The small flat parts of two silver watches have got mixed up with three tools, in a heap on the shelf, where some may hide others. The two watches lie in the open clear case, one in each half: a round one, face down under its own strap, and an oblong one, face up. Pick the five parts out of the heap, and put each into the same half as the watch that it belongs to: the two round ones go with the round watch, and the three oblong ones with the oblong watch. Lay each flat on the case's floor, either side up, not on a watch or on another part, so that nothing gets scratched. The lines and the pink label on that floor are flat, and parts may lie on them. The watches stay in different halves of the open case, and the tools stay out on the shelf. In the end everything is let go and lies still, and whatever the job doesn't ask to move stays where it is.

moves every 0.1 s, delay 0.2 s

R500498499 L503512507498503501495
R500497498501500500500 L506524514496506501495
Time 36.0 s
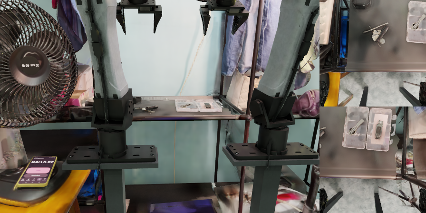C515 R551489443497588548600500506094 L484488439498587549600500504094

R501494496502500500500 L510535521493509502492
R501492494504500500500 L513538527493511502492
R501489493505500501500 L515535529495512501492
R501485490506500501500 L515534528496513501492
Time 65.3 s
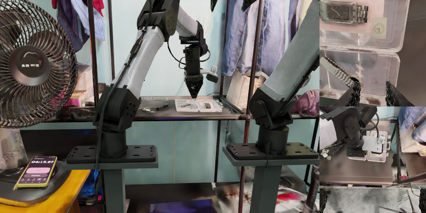C515 R552472429495572569600501506094 L537550474509599514500514401029

L469473500504503499500
L467476502505503499500
L465481499504504499500
L458486496503504500500
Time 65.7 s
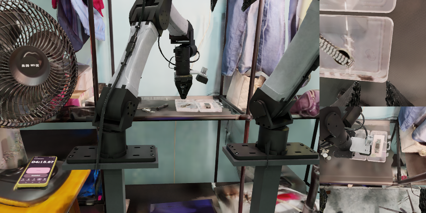C515 R552472429495572569600501506094 L524550472505599510499510400029

L468482504505503499500
L470485507506503499500
L474489506507504499500
L472493504506505500500
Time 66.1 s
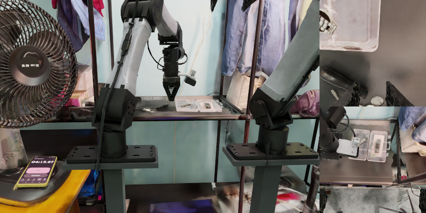C515 R552472429495572569600501506094 L512552468502600504499504400029

L476489507507504499500
L480487511509503499500
L484485511510503498500
L486485510509503498500
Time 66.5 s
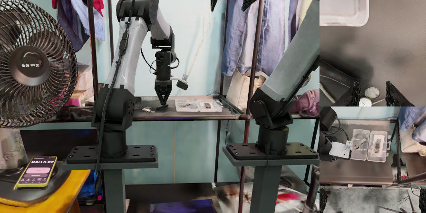C515 R552472429495572569600501506094 L504556466500600501498501400029

L487485511509503498500
L488485511509503498500
L491484510509502499500
L492483510509502498500
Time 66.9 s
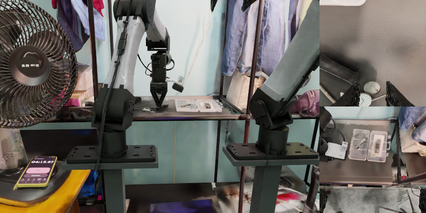C515 R552472429495572569600501506094 L500558466500600501497501400029

L491482511509502498500
L492482511509502498500
L492482511509502498500
L494482510509502498500
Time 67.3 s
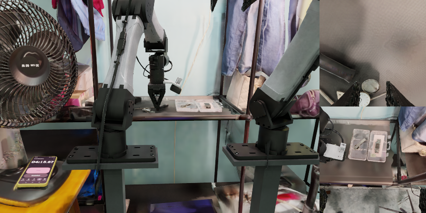C515 R552472429495572569600501506094 L498559466500600501496501400029

L495481510508502498500
L496480511508501498500
L497480511508501498500
L498480511508501498500
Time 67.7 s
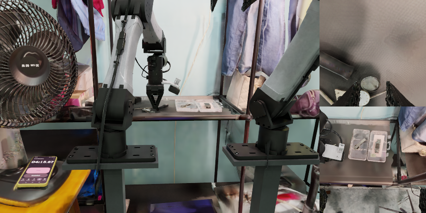C515 R552472429495572569600501506094 L497559465500600502496502400029

L498480511508501498500
L498482510508501498500
L499487508506501499500
L500495504
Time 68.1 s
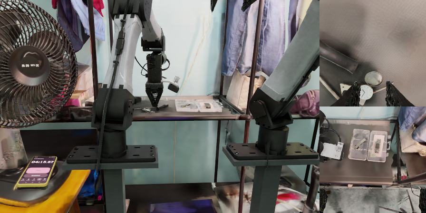C515 R552472429495572569600501506094 L496557467501600505495505400029

L501502500
L501503499
L500504498
L500503498
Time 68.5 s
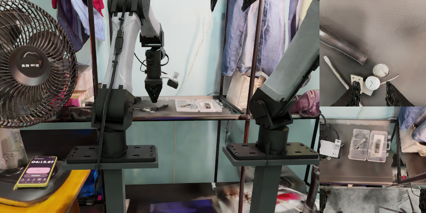C515 R552472429495572569600501506094 L496554468502600509495509401029

L500503498
L500502499
L500502499
L500502499
L500502499
L500502499
L500502499
L500502499
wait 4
L498506501498500500500
L495512502497500501500
L495517500495500501500
L495521500494500501500
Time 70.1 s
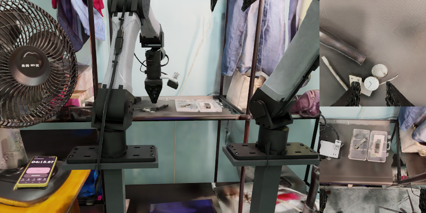C515 R552472429495572569600501506094 L496554468502600509495509401029

L496515501496500501500
L497512502497500501500
L497510503
L498509503
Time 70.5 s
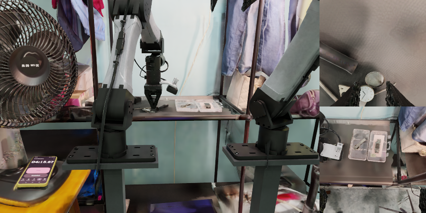C515 R552472429495572569600501506094 L495559467500600503494503400029

L498510502498500501500
L497511500497500501500
L497510500497500501500
L498509500
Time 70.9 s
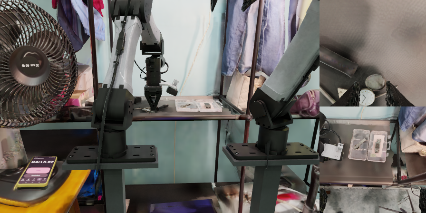C515 R552472429495572569600501506094 L495561467500600503494503400029

L498508501497500501500
L497509500
L497510500497500501500
L498506501
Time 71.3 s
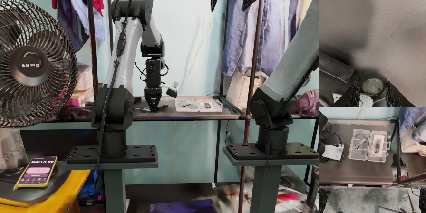C515 R552472429495572569600501506094 L494563466499600501494501400029

L498505501
L498505501
L498505501
L498505501
L498505501
L498505501
L498505501
L498505501498500500495
L498505501498500500495
L498505500498500500492
L498504499498499500492
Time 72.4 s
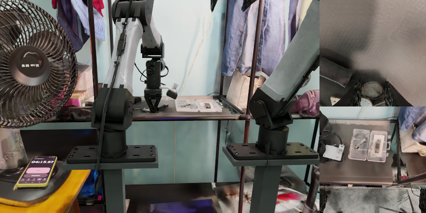C515 R552472429495572569600501506094 L494564466499600500494500400026

L499489502503499499492
L500473506508499497495
L506452512511496495495
L512431519514494493506
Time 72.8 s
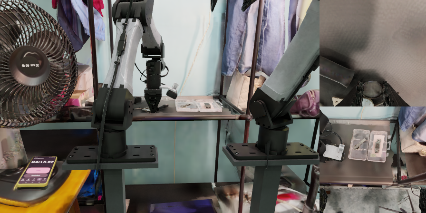C515 R552472429495572569600501506094 L494564467499600500494500400023

L527431522514491492500
L539442519512490491500
L547461509507489490500
L540475499502492491500
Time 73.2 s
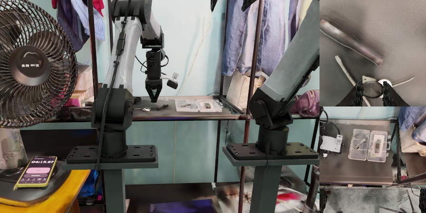C515 R552472429495572569600501506094 L496553475501599511499511401023

L541482501501491491500
L542489504501490491500
L548494506501489491500
L541496503501491492500
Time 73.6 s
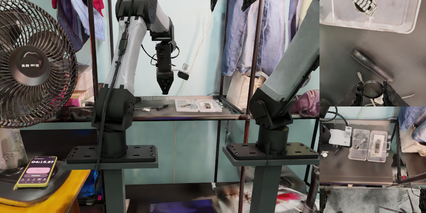C515 R552472429495572569600501506094 L508547478505598517506517402023

L543498505502491491500
L541499508503490491500
L542500512504490490500
L538498512505491491500
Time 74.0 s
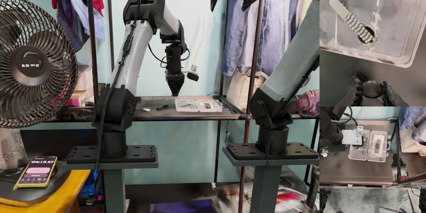C515 R552472429495572569600501506094 L518549478507598517513516402023

L535496511505493491500
L531494512505494492500
L528493512505495492500
L526494511505496492500
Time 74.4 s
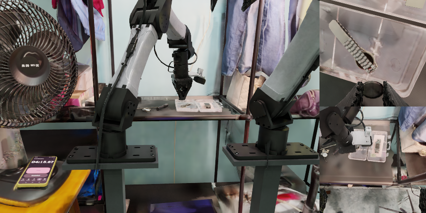C515 R552472429495572569600501506094 L525553479508598517520515403023

L524494509505497493500
L522492509505497493500
L522491509505498494500
L522490509505498494500
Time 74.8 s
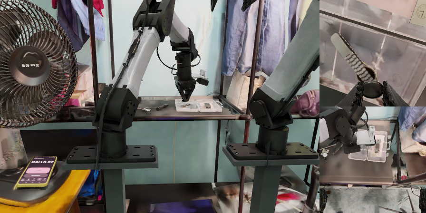C515 R552472429495572569600501506094 L529555481509598518523516404023

L521490509504499494500
L519490508504499494500
L518490507504499495500
L517490505504499495500
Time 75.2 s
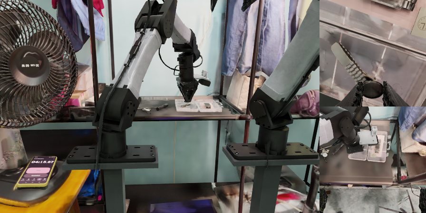C515 R552472429495572569600501506094 L532556482510598519524516404023

L516489505504499495500
L515489505504499495500
L514488506504499495500
L513489506504499495500
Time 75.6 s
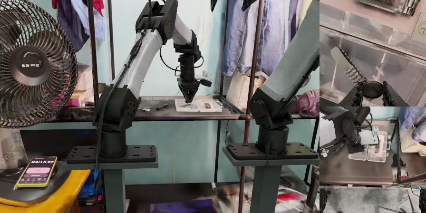C515 R552472429495572569600501506094 L533557482510598519525516404023

L513489506504499495500
L512490505503500495500
L510491503502500496500
L507492502502500497500
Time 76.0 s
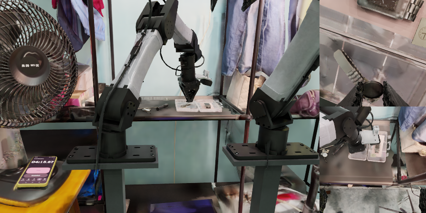C515 R552472429495572569600501506094 L534556483511597521525518405023

L503495500
L501497499
L500497499
L499498498
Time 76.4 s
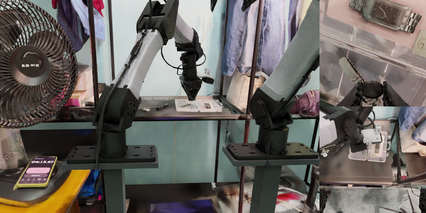C515 R552472429495572569600501506094 L536555484513596523526519405023

L499498499
L499498498
L499498498
L498498498
L498498499
L499497499
L500495500
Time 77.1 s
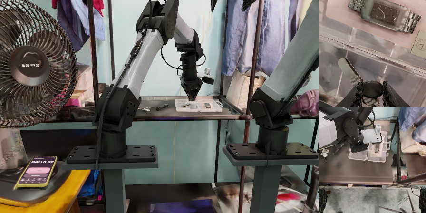C515 R552472429495572569600501506094 L536555484514597522526518405023

L500495500
L500496500
L499497500
L500499500
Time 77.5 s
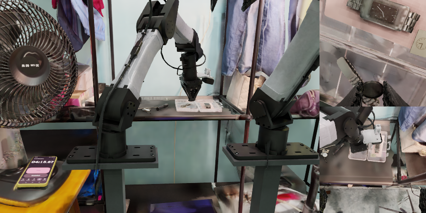C515 R552472429495572569600501506094 L536555484514597522526518405023

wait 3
L500505497499500501500
L501509494498500502500
L501513493497500502500
L500515495497500502500
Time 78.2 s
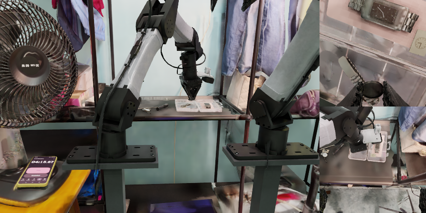C515 R552472429495572569600501506094 L536554484514596523526519405023

L499513497497500502500
L497516498497499502500
L497519498496499503500
L497519497496499503500
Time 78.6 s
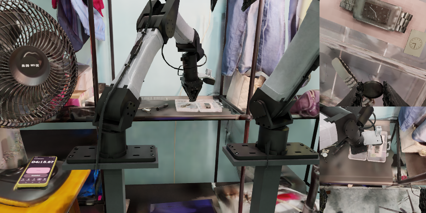C515 R552472429495572569600501506094 L537555482514597521525518405023

L497521497496499503500
L497523497495499503500
L496525497495499503500
L496526496495499504500
L496527496495499504500
L496529496494499504500
L496529496494499504500
L496529496494499504500
L496527496495499504500
L496525496495499503500
L497521497496499503500
L497514498497500502500
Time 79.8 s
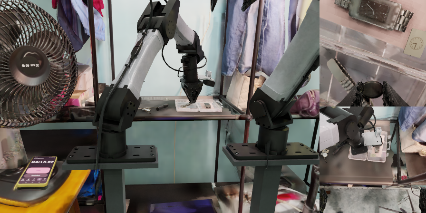C515 R552472429495572569600501506094 L537557482513597520525516405023

L498505500
hold
hold
hold
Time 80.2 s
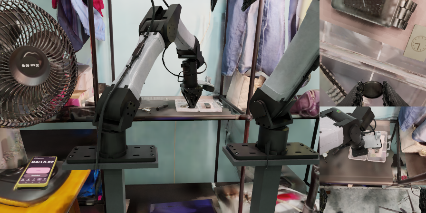C515 R552472429495572569600501506094 L536563481511598516525513404023

L499499501500500501514
L499499500500500501506
L500484502503500499500
L501470503505500497500
L502461504505492497500
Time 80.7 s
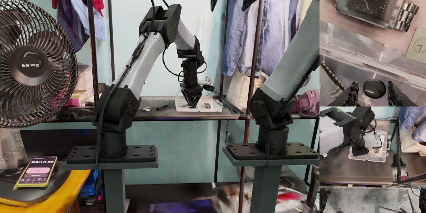C515 R552472429495572569600501506094 L536562481511598517525514404033

L503452505505485497500
L499446506504478497500
L496447502503474498500
L487456495500472500500
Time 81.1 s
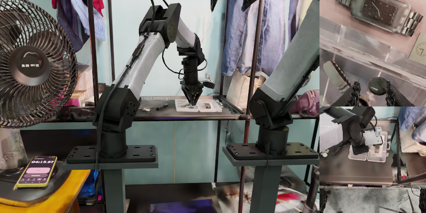C515 R552472429495572569600501506094 L537558483512597520533515407029

L480463491499471501500
L474470488498471501500
L470472489499470500500
L469472490501470500500
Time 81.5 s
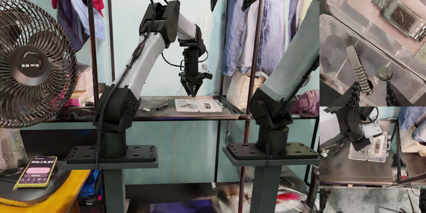C515 R552472429495572569600501506094 L535551484506598521555514417029

L466474490501469500500
L463477490501469500500
L464480490500469500500
L464481489500469501500
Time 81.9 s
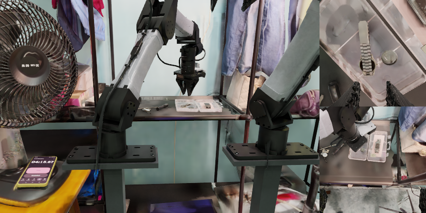C515 R552472429495572569600501506094 L530549482501598519572513432029

L465481489500469501500
L465481488500470501500
L465481487500470501500
L465482487500469501500
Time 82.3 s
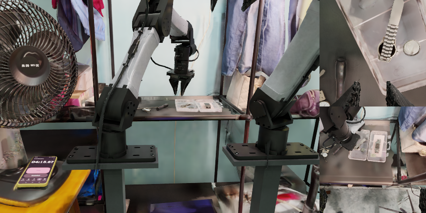C515 R552472429495572569600501506094 L520549480495599516590511458029

L465484486500469502500
L465486486500469502500
L465488485500470502500
L466490486500470502500
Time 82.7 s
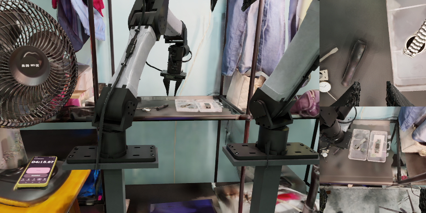C515 R552472429495572569600501506094 L513549478491599512598511481029

L467490486500470502500
L468492487500470502500
L470493486500471502500
L476490487500478502500
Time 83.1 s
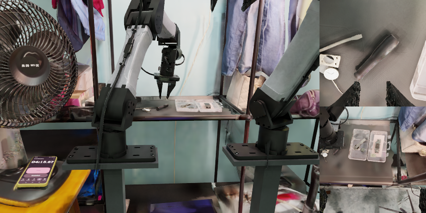C515 R552472429495572569600501506094 L504552476488599505599512512029

L479489488500483502500
L481489489501488502500
L481490487500490502500
L481489489501492502500
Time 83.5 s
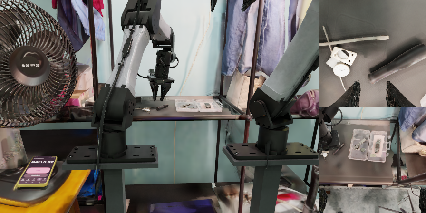C515 R552472429495572569600501506094 L498555475486599501594513532029

L485486493503493501500
L486485495504495501500
L487485497504496501500
L489485499505498501500
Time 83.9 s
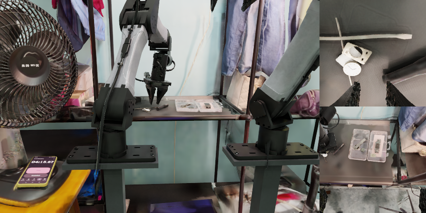C515 R552472429495572569600501506094 L494557472485599496591515538029

L489485499505498501500
L490486499505498501500
L491484500505499501500
L492483501505499501500
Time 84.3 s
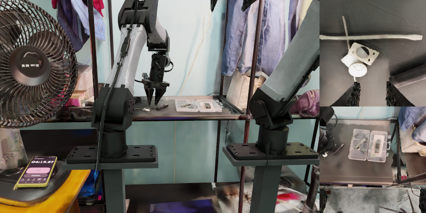C515 R552472429495572569600501506094 L493558471485599496591515539029

L492483500505499501500
L493483500505499501500
L493483500505499501500
L494484501505499501500
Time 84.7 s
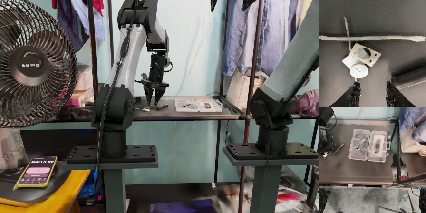C515 R552472429495572569600501506094 L492558471485599496591515540029

L496489502504500501500
L497497500
L499502499
L500503499
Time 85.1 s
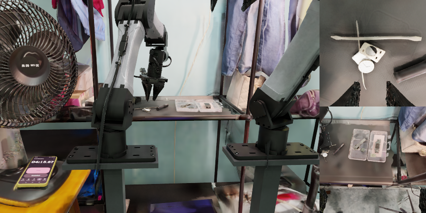C515 R552472429495572569600501506094 L491553471485599501590513541029

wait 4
L496506500498500500500
L491511500496500500500
L492517499495500501500
L494522497494500501500
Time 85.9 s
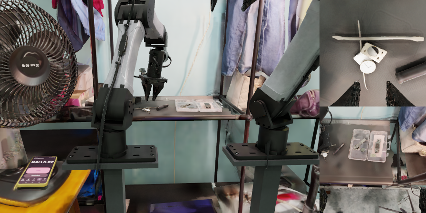C515 R552472429495572569600501506094 L490553471484599501590514541029

L499521496494501501500
L500524495493502501500
L500524495493502501500
L500523495493502501500
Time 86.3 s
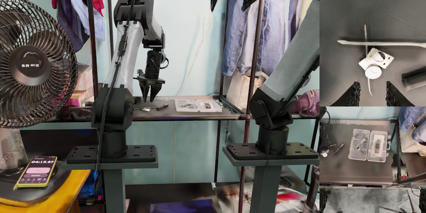C515 R552472429495572569600501506094 L488555471484599499589515542029

L500522495493501501500
L500521494493501501500
L500520495494501501500
L500519495494501501500
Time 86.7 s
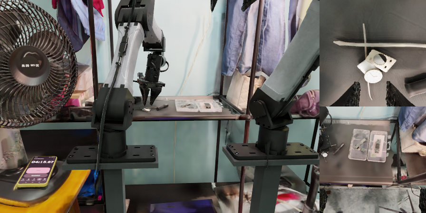C515 R552472429495572569600501506094 L488558471484599496589516542029

L500519495494501501500
L500519494494501501500
L500518495494501501500
L500516495495501501500
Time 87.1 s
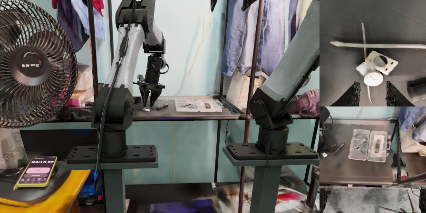C515 R552472429495572569600501506094 L488559470483598495589518541029

L500515496495501501500
L500514496495501501500
L500514496495501501500
L500513496496501501500
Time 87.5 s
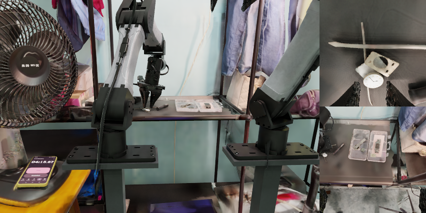C515 R552472429495572569600501506094 L488560470483598494589518541029

L500510497496501500500
L501504498
L501503499
L501502499
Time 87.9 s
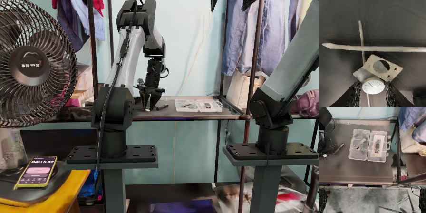C515 R552472429495572569600501506094 L488563469482598491589520540029

L501502499
L501503498
L501503498
L501502499
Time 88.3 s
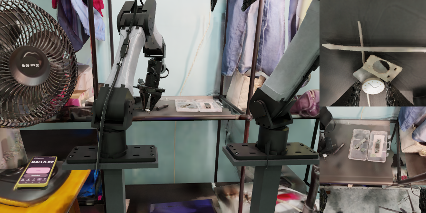C515 R552472429495572569600501506094 L488563469482598490590520540029

L501502499
L501502499
L501502499500500500495
L501502499500500500495
L500502498500500500492
L500502498499500500492
L500502498499500500492
